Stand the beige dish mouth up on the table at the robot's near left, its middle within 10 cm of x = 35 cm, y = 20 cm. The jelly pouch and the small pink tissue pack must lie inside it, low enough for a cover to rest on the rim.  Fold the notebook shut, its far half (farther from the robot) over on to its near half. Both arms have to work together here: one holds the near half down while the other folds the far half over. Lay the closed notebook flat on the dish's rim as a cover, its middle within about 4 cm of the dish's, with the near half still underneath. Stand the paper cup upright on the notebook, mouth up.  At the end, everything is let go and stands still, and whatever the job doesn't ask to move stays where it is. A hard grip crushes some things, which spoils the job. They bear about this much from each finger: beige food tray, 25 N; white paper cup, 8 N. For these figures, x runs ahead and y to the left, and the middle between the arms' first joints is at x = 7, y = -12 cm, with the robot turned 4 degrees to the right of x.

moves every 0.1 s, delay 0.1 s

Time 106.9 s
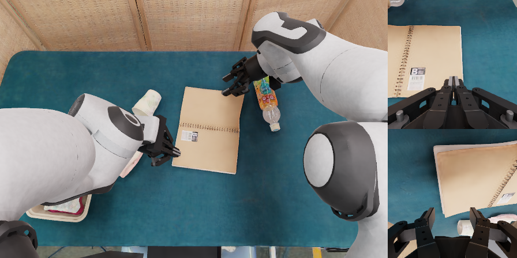C569 R526698366434575495487483402054e563583270 L487696307561579492487500401002e442554241

L503501500
L502501500
hold
hold
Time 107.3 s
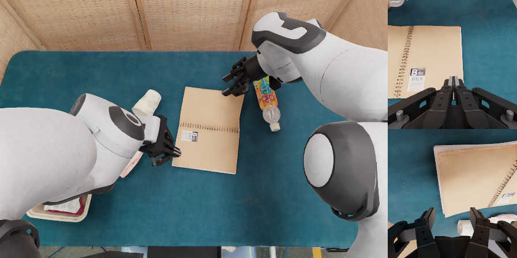C569 R526698366434575495487483402054e563583270 L487696307561579492487500401002e442554241

hold
hold
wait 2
R487508502 L501512499
R475516503 L502526498
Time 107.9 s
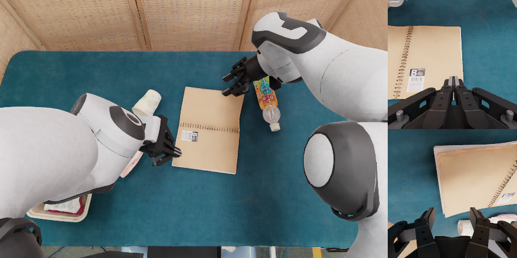C569 R526698366434575495487483402054e563583270 L487697307561579492487500401002e443554242

R475517503 L502526498500501500499
R467522505 L502528498
R464525507 L502526500
R469522508 L502519502
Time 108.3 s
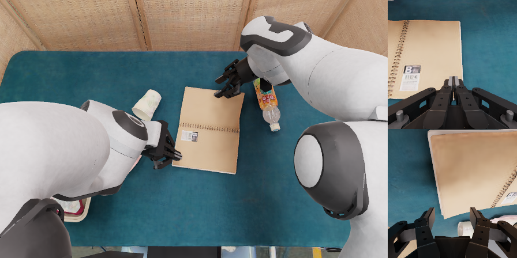C569 R519702366435576495487483402054e560585272 L488703306561579492487500401002e446557247

R467522510 L501516502
R467521512 L501513502
R472517513 L501510501
R475516512 L501509501
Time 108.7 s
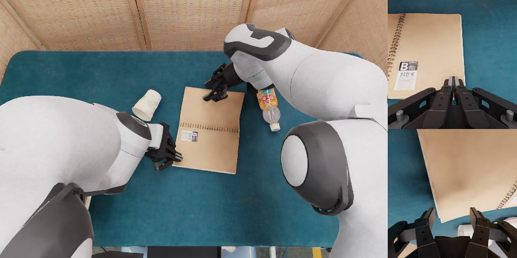C569 R510707365436576495487482402054e556588274 L488708306561579491486500401002e449559250

R479514512 L500508501
R485512511 L500508501
R490510510 L500507500
R494509509 L499509500
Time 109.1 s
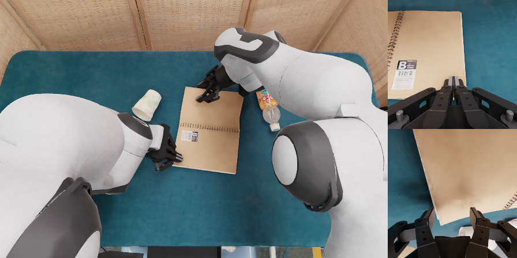C569 R505711366436576495487482402054e554590275 L488710306561579491486500401002e450560252

R495507507 L499512499500501501499
R495506505 L498516499499501502499
R495505503 L497519498499501503499
R495505502 L497520498498501504499
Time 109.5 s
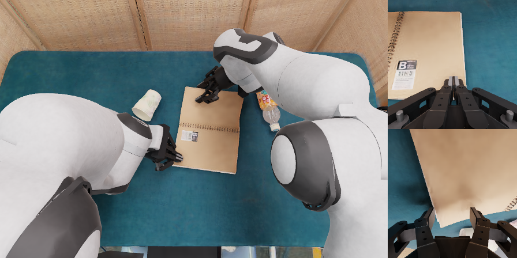C569 R504712366436576495487482403054e554591276 L488710306561578491486500401002e450560252

R495505499 L496523497498501504499
R495505496 L496525497498501505499
R495504495 L496526497497501505499
R495503494 L495527496497501506499
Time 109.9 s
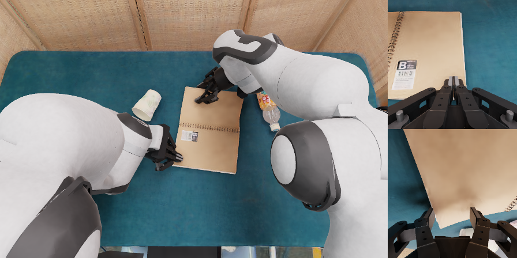C569 R504712366435576495486482403054e554591276 L488710306561578491486500401002e450560252

R495503492 L495528496497502506499
R495503492 L495528496497502506499
R495503492 L495528496497502506499
R496503493 L495528496497502506499
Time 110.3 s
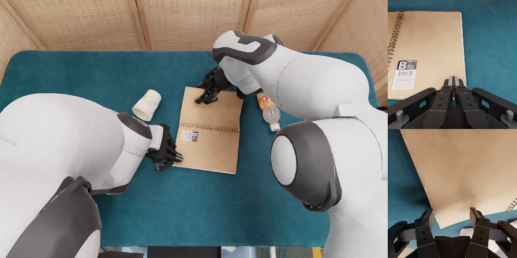C569 R504712366436576496485482403054e554591275 L488710306561578491486500401002e450560252

R496503493 L495528496497502506499
R496503493 L495528496497502506499
R496503493 L495528496497502506499
R496503494 L495528496497502506499
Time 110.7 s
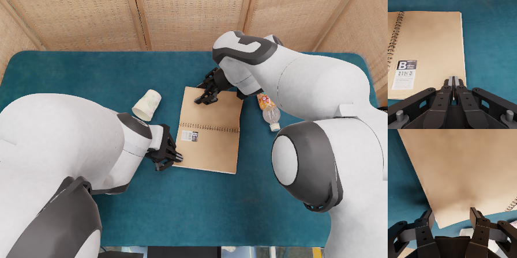C569 R504712365435576496485483403054e554591275 L488710306561578491486500401002e450560252

R496503494 L495528496497502506499
R496503495 L495528496497502506499
R496503495 L495528496497502506499
R495500492 L495528496497502506499
R493497489498497501500 L495528496497502506499
R493492488501497501500 L495528496497502506499
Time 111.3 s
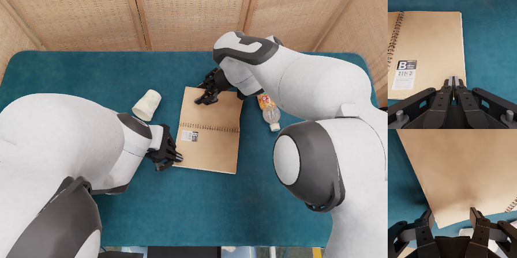C569 R504712365435576497486484402054e555590275 L488710306561578491486500401002e450560252

R494487488503497500500 L495528496497502506499
R493480486506497500500 L495528496497502506499
R493473484508498500500 L495528496497501506499
R493467481510498500500 L495528496497501506499
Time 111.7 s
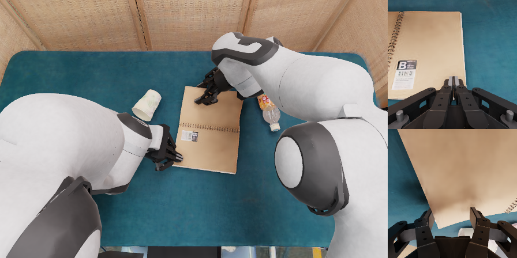C569 R504710365436577500486489402054e555588274 L488710306561578491486500401002e450561252

R493464477511498500500 L495528496497501506499
R493463472512497499500 L495528496497501506499
R492464468513497499500 L495528496497501506499
R492465462514497498500 L495528496497501506499
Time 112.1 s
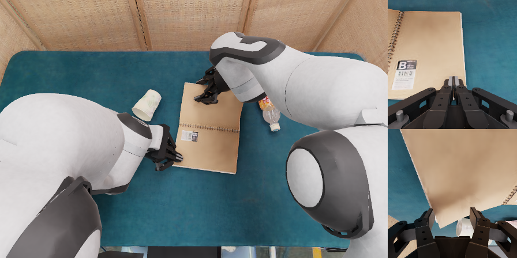C569 R503701363437577512485503401054e555579267 L488710306561578491486500401002e450561252

R492467458514497498500 L495528496497501506499
R492470452515497497500 L495528496497501506499
R491473448516496497500 L495528496497501506499
R491478443516496497500 L495528496497501506499
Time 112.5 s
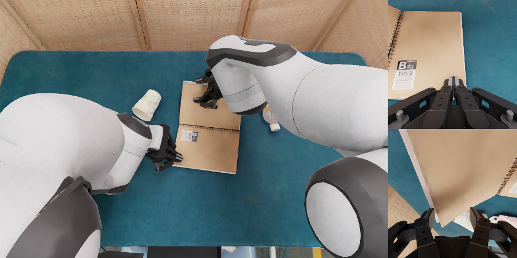C569 R502691357439575527484522404054e555568257 L488710306561578491486500401002e450561252

R491483441516496497500 L495528496497501506499
R491489439515496496500 L495528496497501506499
R492495438515496496500 L496528496497501506499
R492502438516496496500 L496528496497501505499
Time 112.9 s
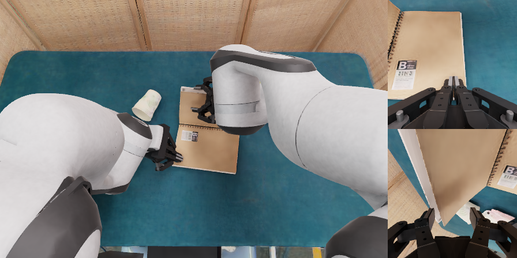C569 R501682345441569542485541410054e553559244 L488710306561578491486500401002e450561252

R492508439518497496500 L496528496497501505499
R492514443518497496500 L495528496497501505499
R493519447518497497500 L495527496497501505499
R493520457515496498500 L496527496497501505499
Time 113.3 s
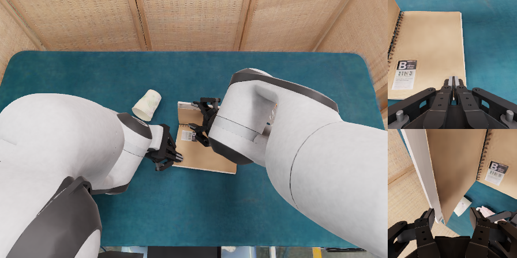C569 R499680330445562556487560421054e549554232 L488710306561578491486500401002e450561252

R494519466513497499500 L496527496497501506499
R494511478510498500500 L497521497498501504499
R494502488509498500500 L498515498499501503499
R495496497507499501500 L498515498499501503499
